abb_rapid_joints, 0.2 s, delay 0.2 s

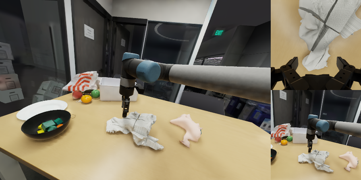R joints -151 -47 53 -96 -90 114, 614 493 133, -1 0 -100, -100 -9 1, 85. Camera 202 514 418, 93 -15 -34, -9 -98 16
MoveAbsJ [-151.0,-47.3,53.3,-95.5,-90.0,114.0], vmax, fine, tool0;
g_MoveTo 84.6;

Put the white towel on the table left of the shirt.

MoveAbsJ [-151.0,-48.7,45.7,-86.7,-90.0,114.0], vmax, fine, tool0;
g_MoveTo 85.0;
